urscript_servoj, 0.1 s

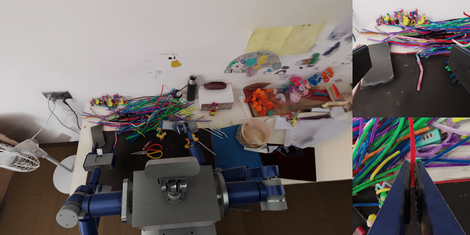R joints -77 123 73 -88 -28 73 26, 522 3 84, 57 17 -80, -8 -96 -26, 3. L joints -44 -89 108 -145 32 33 -21, 389 397 127, 93 0 -36, 0 -100 0, 86. Camera -140 -11 1285, 50 -2 -86, -8 -100 -2
servoj([-1.3470, 2.1490, 1.2737, -1.5313, -0.4971, 1.2762, 0.4535]) # right
rq_move(246) # right
servoj([-0.7634, -1.5547, 1.8832, -2.5257, 0.5568, 0.5678, -0.3608]) # left
rq_move(0) # left

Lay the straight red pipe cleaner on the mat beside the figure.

servoj([-1.4762, 2.1256, 1.1965, -1.7217, -0.4998, 1.3321, 0.4660]) # right
rq_move(255) # right
